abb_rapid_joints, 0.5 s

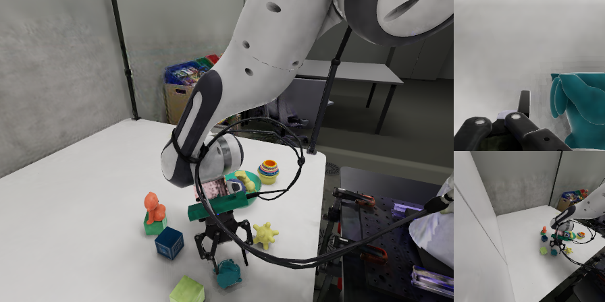R joints 28 53 -21 -109 55 115 28, 437 154 38, -47 44 -77, 83 53 -20, 70. Camera 318 479 571, 33 -80 -50, -93 -38 0
MoveAbsJ [27.7,52.5,-21.3,-109.3,54.8,115.3,28.0], vmax, fine, tool0;
g_MoveTo 69.9;

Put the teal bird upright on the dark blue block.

MoveAbsJ [27.4,54.2,-19.7,-108.3,56.2,116.7,28.4], vmax, fine, tool0;
g_MoveTo 70.6;
